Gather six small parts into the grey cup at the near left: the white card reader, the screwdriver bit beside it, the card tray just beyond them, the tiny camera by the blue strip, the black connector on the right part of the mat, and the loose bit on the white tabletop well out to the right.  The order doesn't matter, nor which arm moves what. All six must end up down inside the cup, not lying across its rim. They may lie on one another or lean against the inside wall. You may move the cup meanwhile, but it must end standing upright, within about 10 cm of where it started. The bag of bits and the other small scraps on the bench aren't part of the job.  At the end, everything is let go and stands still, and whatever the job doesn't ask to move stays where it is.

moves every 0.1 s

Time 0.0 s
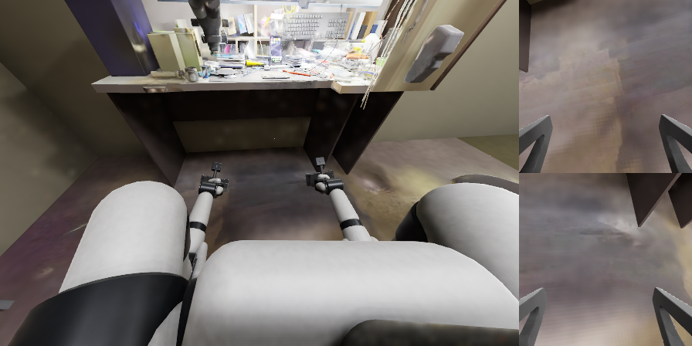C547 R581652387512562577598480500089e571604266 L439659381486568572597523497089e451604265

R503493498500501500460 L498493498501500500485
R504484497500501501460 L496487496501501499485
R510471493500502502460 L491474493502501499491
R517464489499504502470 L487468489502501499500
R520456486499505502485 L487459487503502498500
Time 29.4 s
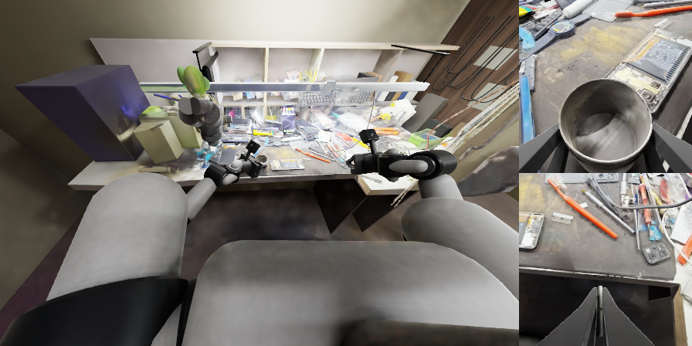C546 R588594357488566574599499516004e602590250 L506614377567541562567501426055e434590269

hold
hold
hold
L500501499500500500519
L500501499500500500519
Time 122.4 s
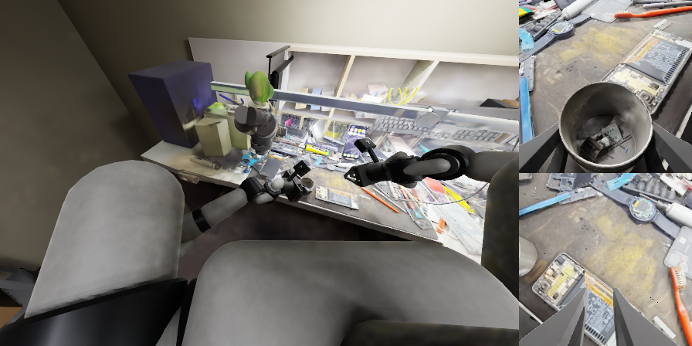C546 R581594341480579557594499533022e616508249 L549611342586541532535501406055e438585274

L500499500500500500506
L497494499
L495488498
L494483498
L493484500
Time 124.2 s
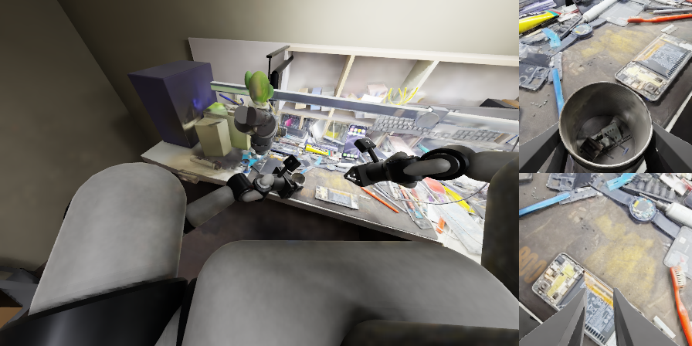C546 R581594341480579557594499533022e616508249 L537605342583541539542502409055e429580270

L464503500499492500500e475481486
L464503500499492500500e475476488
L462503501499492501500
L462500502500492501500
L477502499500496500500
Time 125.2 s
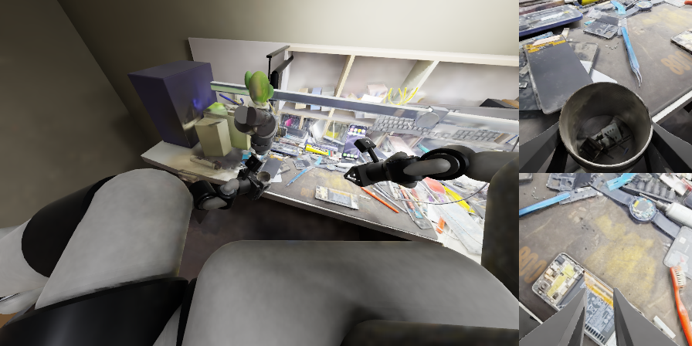C546 R581594341480579557594499533022e616508249 L506605344571542557562502422055e412559261

L471501504500493499500
L461503507500491501500
L476505502499495501500e495477499
L476503504500495501500e496477501
L469501507500493500500
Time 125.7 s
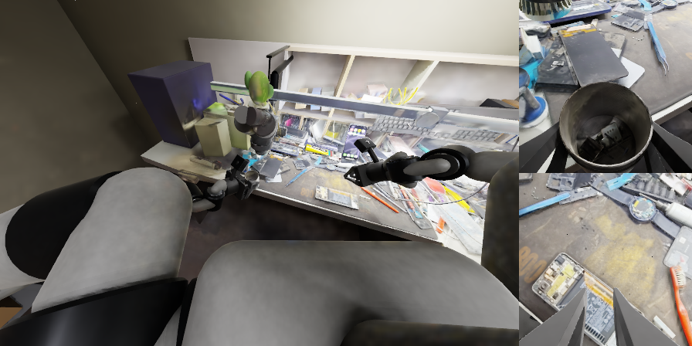C546 R581594341480579557594499533022e616508249 L493606347564540565571500430055e409549259

L461499511500491501500
L474503507500494501500
L476501507500495500500
L471500510500493500500
L462502512500492501500
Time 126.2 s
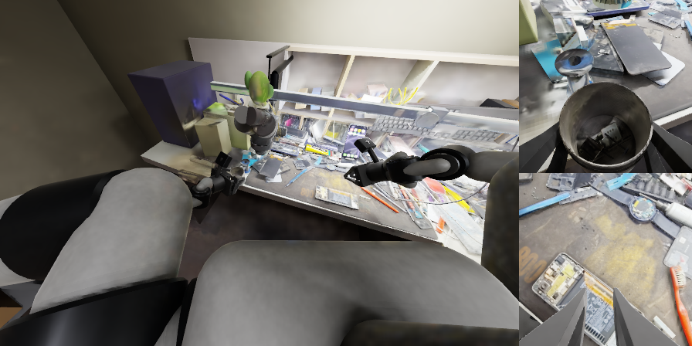C546 R581594341480579557594499533022e616508249 L478606351556541572579500439055e407542258

L475502507500495501500
L477501508500495500500
L474501512500493499500
L473502513501493500500
L486504515501496501500
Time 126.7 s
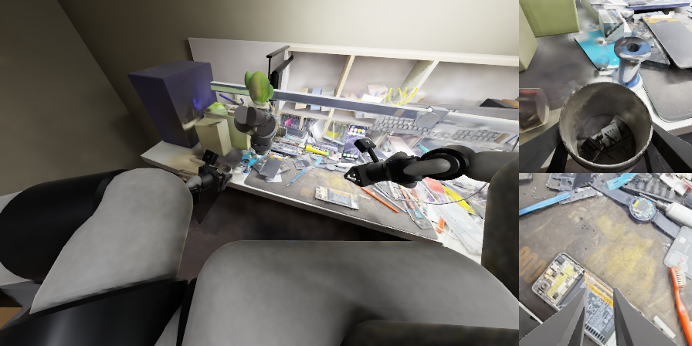C546 R581594341480579557594499533022e616508249 L466607356547541578585501448055e407540258

L498505517e504512508
L502505516500499499500e504512509
L506504511
L507504509
L507505507
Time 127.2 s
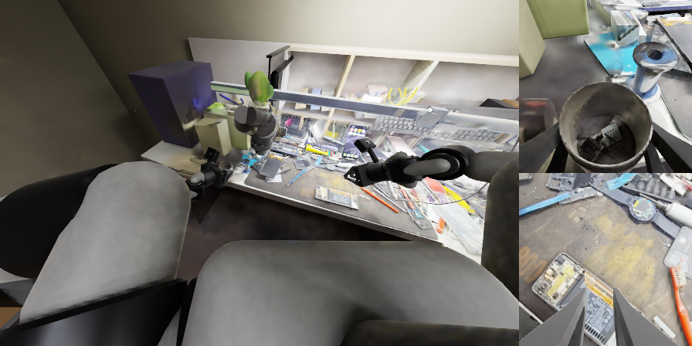C546 R581594341480579557594499533022e616508249 L466609363546541579587500450055e409545261

L505504507
L504502505
L502504503
L501506501
L501508500
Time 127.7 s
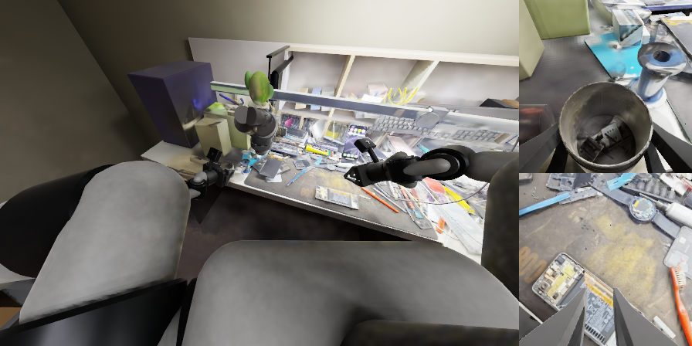C546 R581594341480579557594499533022e616508249 L467611365545540580587501450055e409548262

L502506499
L502504498
L502502499
L502502499
L502501499
L501501499
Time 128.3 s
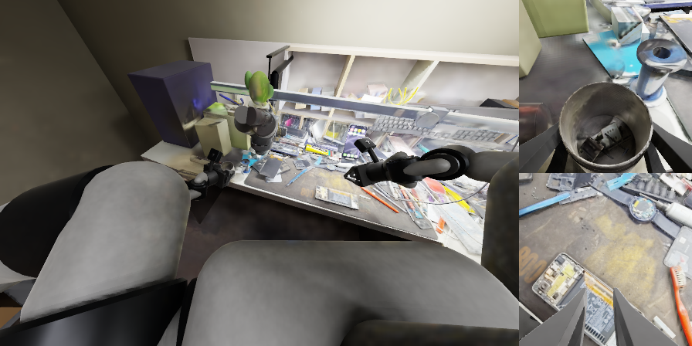C546 R581594341480579557594499533022e616508249 L467612365546541579586501450055e410549262

hold
hold
hold
hold
L500501499500500500516
L500501499500500500516
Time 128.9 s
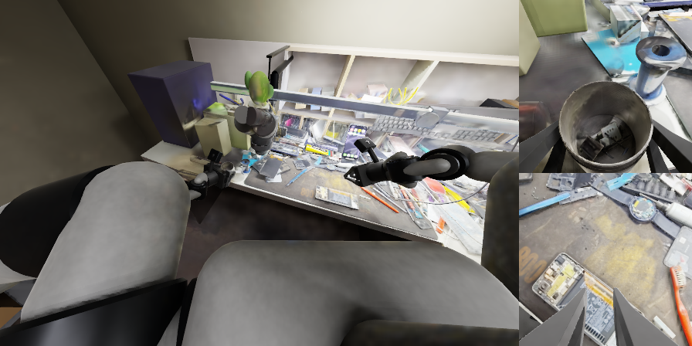C546 R581594341480579557594499533022e616508249 L467612365546541579586501449060e410549262

L500500500500500500511
hold
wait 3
L495496491
L489494482
L485492476
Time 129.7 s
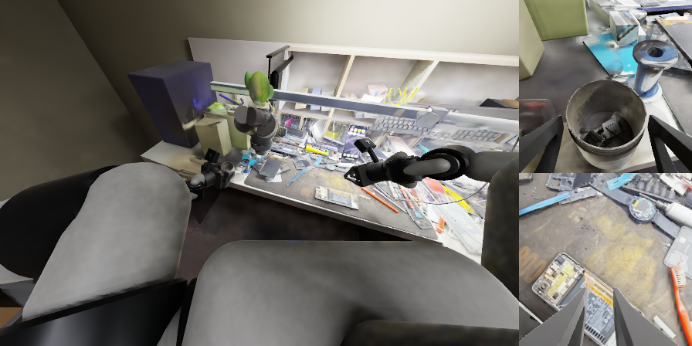C546 R581594341480579557594499533022e616508249 L465610362547539579586501449070e408545260

L486495476
L489495480
L492496489
L490493485
L488487477
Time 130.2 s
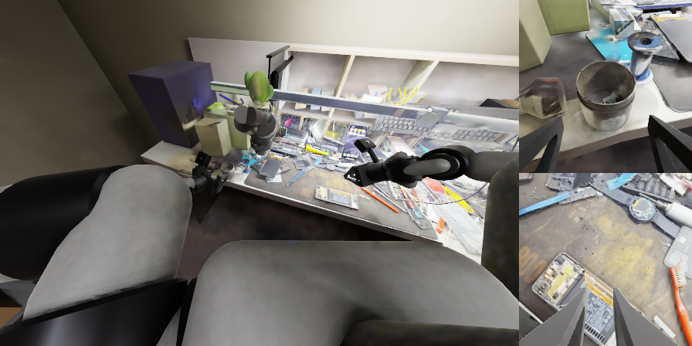C546 R581594341480579557594499533022e616508249 L460606353547539579586501449070e407534257

L490492482
L494498494
hold
hold
hold
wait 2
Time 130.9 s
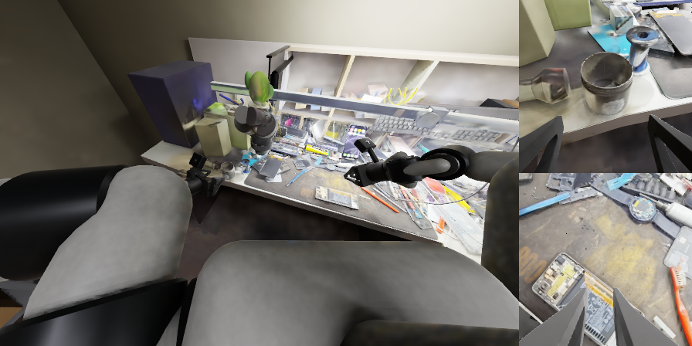C546 R581594341480579557594499533022e616508249 L458605350546541579586501449070e407529255

hold
hold
hold
hold
hold
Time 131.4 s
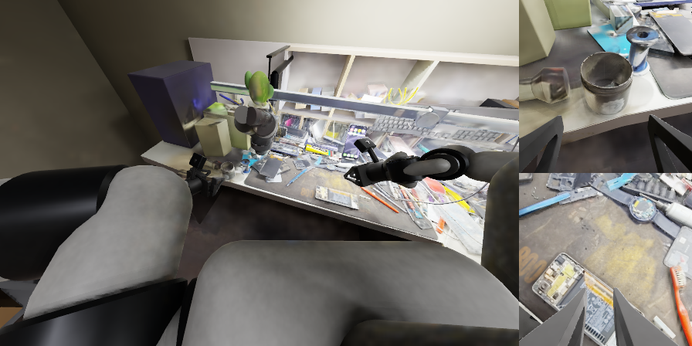C546 R581594341480579557594499533022e616508249 L458605350546541579586501449070e407529255

hold
hold
hold
hold
hold
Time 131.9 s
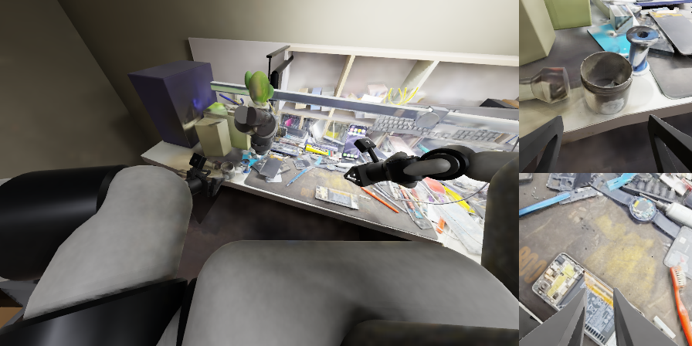C546 R581594341480579557594499533022e616508249 L458605350546541579586501449070e407529255

done
